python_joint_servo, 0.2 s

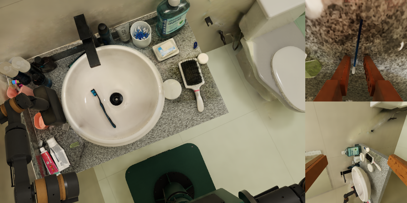R joints 156 12 106 146 109 -88 -33, 184 -492 296, 92 1 -38, -38 0 -92, 72. L joints 164 -107 112 49 143 -62 98, 587 303 14, 0 -11 -99, 100 2 0, 15. Camera 314 16 1122, 15 -6 -99, -37 -93 0
right.servo_j([2.728, 0.210, 1.858, 2.543, 1.910, -1.535, -0.572])
right.gripper.move(0.072)
left.servo_j([2.867, -1.871, 1.955, 0.863, 2.496, -1.075, 1.706])
left.gripper.move(0.015)

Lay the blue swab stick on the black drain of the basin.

left.servo_j([2.870, -1.871, 1.955, 0.864, 2.497, -1.073, 1.706])
